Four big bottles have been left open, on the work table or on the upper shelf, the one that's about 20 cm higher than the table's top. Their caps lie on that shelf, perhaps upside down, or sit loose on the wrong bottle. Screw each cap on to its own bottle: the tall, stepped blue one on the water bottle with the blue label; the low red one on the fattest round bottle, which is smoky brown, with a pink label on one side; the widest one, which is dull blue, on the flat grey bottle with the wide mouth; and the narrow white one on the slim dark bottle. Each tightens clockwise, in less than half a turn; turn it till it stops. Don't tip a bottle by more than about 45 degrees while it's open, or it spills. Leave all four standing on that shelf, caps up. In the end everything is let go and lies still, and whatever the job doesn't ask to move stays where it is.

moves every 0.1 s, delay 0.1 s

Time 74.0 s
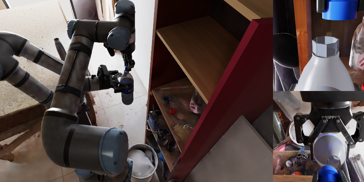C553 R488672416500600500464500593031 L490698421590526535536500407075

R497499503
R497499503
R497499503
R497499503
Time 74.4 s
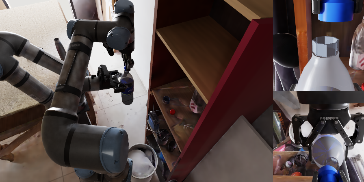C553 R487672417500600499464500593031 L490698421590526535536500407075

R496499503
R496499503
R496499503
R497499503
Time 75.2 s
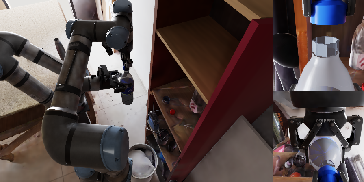C553 R485673418500600499464500593031 L490698421590526535536500407075

R499498500
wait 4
R501502500
R501505500
R501506500
R501508500
R501509499
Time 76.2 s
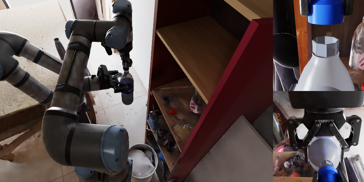C553 R485673419500600500464500593031 L490698421590526535536500407075

R501509499
R501509499
R501508499
R501507500
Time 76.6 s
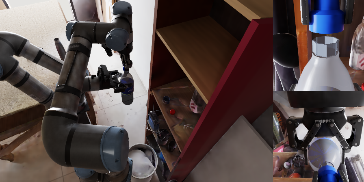C553 R485675418500600500464500593031 L490698421590526535536500407075

R501507500
R501506500
R501506500
R501506499
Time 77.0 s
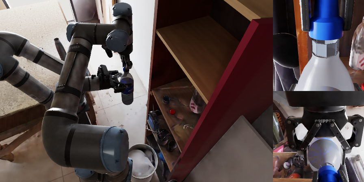C553 R485676419500600500464500593031 L490698421590526535536500407075

R501505499
R501505499
R501505500
R501505500
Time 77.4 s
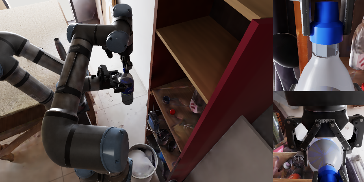C553 R485677418500600500464500593031 L490698421590526535536500407075

R501505500
R501505500
R500506499
R500505499
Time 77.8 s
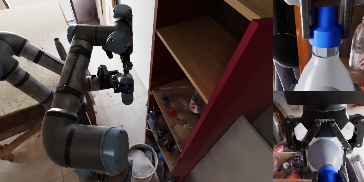C553 R485678419500600500464500593031 L490698421590526535536500407075

R500504499
R500503499
R500503500
R500502500
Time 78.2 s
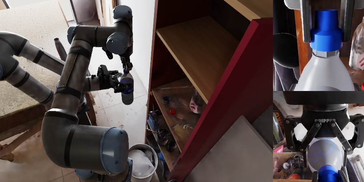C553 R485679418500600500464500593031 L490698421590526535536500407075

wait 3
R501501500
R500502500
R500503500
R500502500500515500490
R500502500500530500490
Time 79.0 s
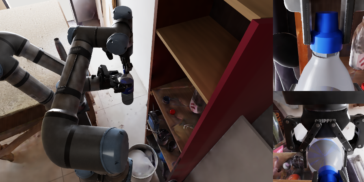C553 R485679418500600500464500593031 L490698421590527535536500407075

R500502500500544500490
R500500500500500500490
R500500500500500500490
R500499500500490500490
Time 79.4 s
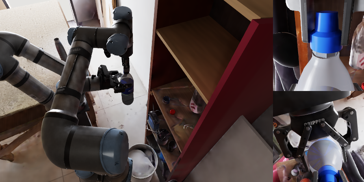C553 R485679418500600501484499599031 L490698421590527535536500407075

R500498500500490500490
R500497500500494500490
R500496500
R500496501
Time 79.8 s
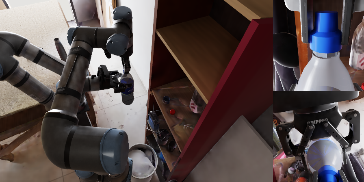C553 R485679418500600501478499598031 L490698421590526535536500407075

R499496501
R499496501
R499497502
R499497502 L500502500
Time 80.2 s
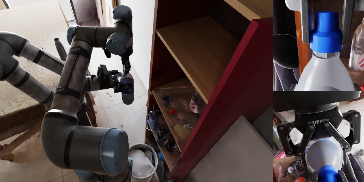C553 R485678418500600501477499597031 L490697421590526535536500407075

R500498502 L500502500
R500498501 L500502500
R500498501
hold
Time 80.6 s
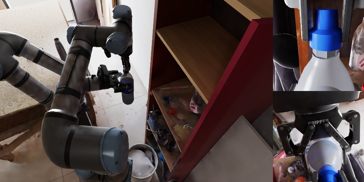C553 R485678418500600501477499597031 L490697421590526535537500407075

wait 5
R500502500
R500503500
R500504500
R500505500
R500505501
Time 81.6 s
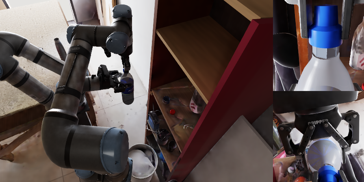C553 R485678419500600500477500597031 L490698421590527535537500407075

R500505501
R500504501
R500504501
R500504500
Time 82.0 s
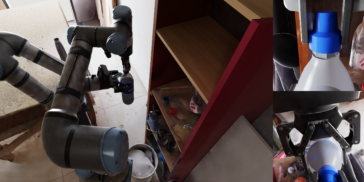C553 R485679419500600500477500597031 L490698421590527535537500407075

R500500500
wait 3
R500500499
R500501500
R500502500
R500502500500515500490
R500503500500530500490
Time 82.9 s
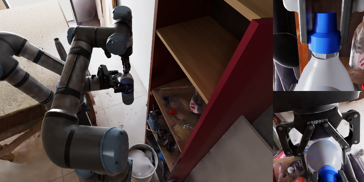C553 R485679419500600501478499598031 L490698421590527535537500407075

R500503500500544500490
R500503499500553500490
R500502499500558501490
R500502499499561501490
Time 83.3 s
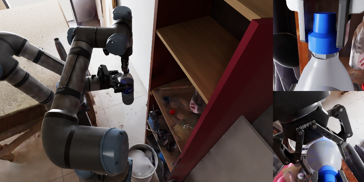C553 R485679419500600501515499599031 L490698421590527535537500407075

R500502499499562501490
R500502499499562501490
R500502499499562501490
R500502499499562500490
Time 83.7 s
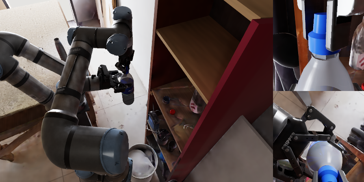C553 R485679419500600501562499579031 L490698421590527535536500407075

R500501499499562500490
R500501499499563500490
R500501499499563500490
R500502499500563500490
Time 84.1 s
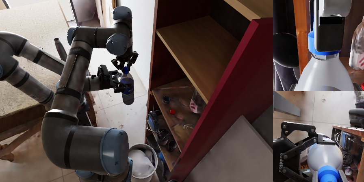C553 R485679419500600501593500537031 L490697421590526535536500407075

R500502500500562500490
R501502500500562500490 L499502501
R500502499500562500490 L500502500
R500502499500562501490 L500502500
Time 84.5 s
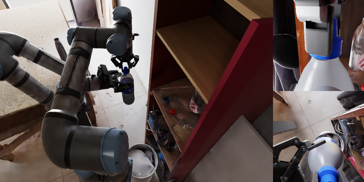C553 R485680419500600501599500486031 L490697421590526535537500407075

R500503499500563501490 L500502500
R500503499500563501490 L500502500
R500503500500563501490 L500502500
R500503500500562500490
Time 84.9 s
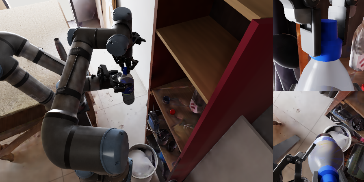C553 R485680419500600500578500438031 L490697421590526535537500407075

R500500500500500500490
R500500500500500500490
R500500500500488500490
R500500500500487500490
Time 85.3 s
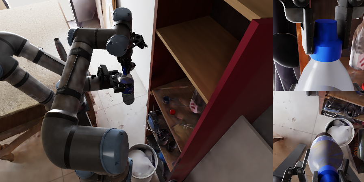C553 R485681419500600500564500423031 L490698421590527535537500407075

R500500500500492500490
R500500500500496500490
hold
hold
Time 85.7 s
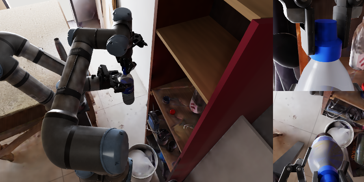C553 R485681419500600500569500428031 L490698421590527535536500407075

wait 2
R500502500
R500503500
R500503500
R500503500
R500500500
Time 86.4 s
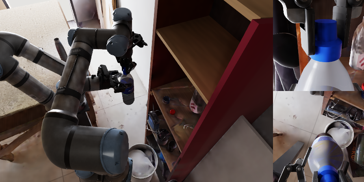C553 R485681419500600500570500428031 L490698421590527535536500407075

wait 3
R500499499500506500490
R500500499500512500490
R500500500500518500490
R500501500500521500490
R500501500500523500490
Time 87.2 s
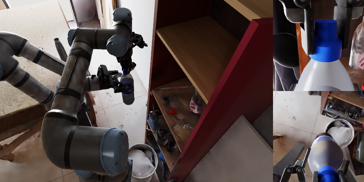C553 R485681419500600500562500422031 L490698421590527535536500407075

R500501500500524500490
R500501500500525500490
R500501500500525500490
R500501500500520500490
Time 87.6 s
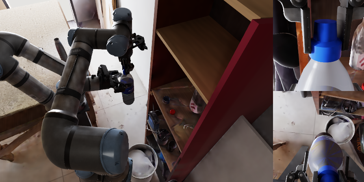C553 R485681419500600500545500411031 L490698421590527535537500407075

R500501500500514500490
R500501500500508500490
R500501500500504500490
R500500500500500500490
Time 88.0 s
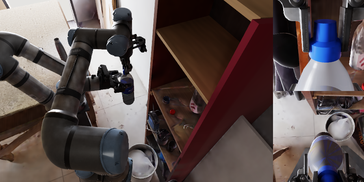C553 R485681419500600500535500406031 L490698421590527535537500407075

hold
R500499499
R501498499
hold
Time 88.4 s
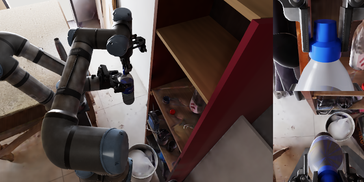C553 R485681419500600500536500407031 L490698421590526535537500407075

hold
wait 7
R500500500500507500490
R500501500500513500490
R500502500500519500490
